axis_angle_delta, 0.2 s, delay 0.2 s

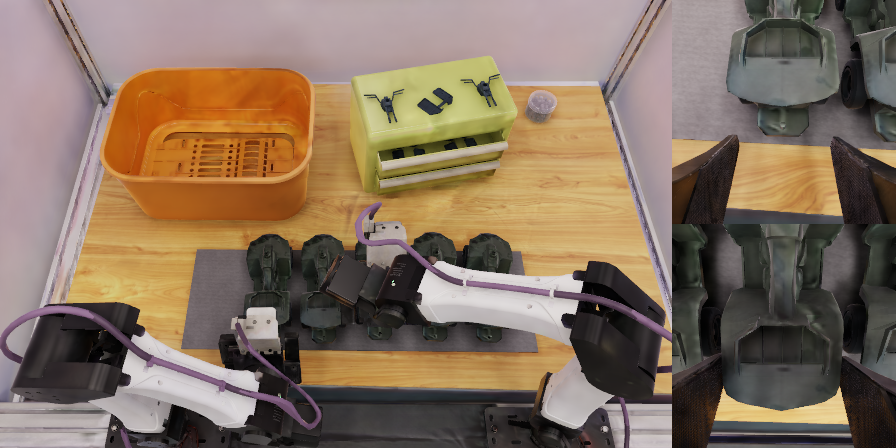R 183 -39 84, 54 1 -84, 1 -100 0, 78. L 125 151 62, 91 4 -41, 4 -100 0, 67. Camera -183 21 969, 51 2 -86, 1 -100 -1

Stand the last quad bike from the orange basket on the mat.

right position: -0.1 0.0 -1.1; rotation: -0.79 0.61 -0.03 1.5; gripper: 6.2
left position: 0.0 0.0 0.0; gripper: 6.6
